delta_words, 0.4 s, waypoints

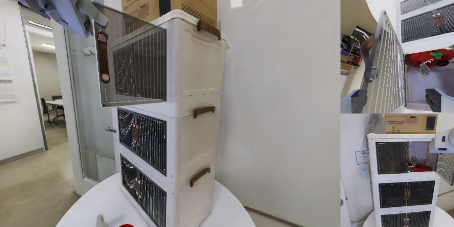R -152 -119 331, 80 50 34, -40 2 91, 76. Camera 629, 0 20 98, 100 -1 0

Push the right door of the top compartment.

R left 30 away 50 tipaway 1 ccw 5 tipleft 1 open 2
